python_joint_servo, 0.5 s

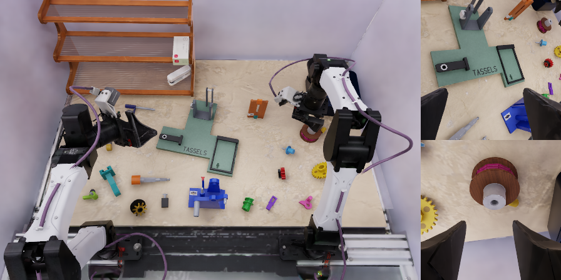R joints -3 122 106 -75 0 -74, 399 -357 93, -3 0 -100, 95 -32 -2, 55. L joints 3 59 42 -12 43 -11, 297 200 213, 67 -65 -35, -45 -74 49, 90. Camera -154 12 966, 48 -1 -88, 0 -100 1
right.servo_j([-0.046, 2.134, 1.858, -1.307, 0.006, -1.290])
right.gripper.move(0.055)
left.servo_j([0.057, 1.027, 0.733, -0.204, 0.752, -0.192])
left.gripper.move(0.090)

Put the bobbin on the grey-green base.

right.servo_j([-0.051, 2.123, 1.785, -1.193, 0.004, -1.329])
right.gripper.move(0.054)
